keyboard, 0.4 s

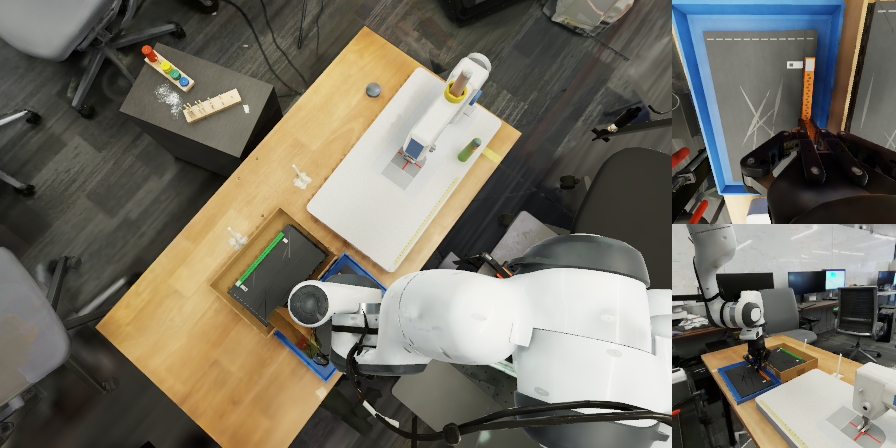R -48 981 -22, -1 100 0, -76 0 66, 12. Camera 1007, 0 98 19, 100 0 0

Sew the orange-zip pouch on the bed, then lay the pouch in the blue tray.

> d1 f1 x12
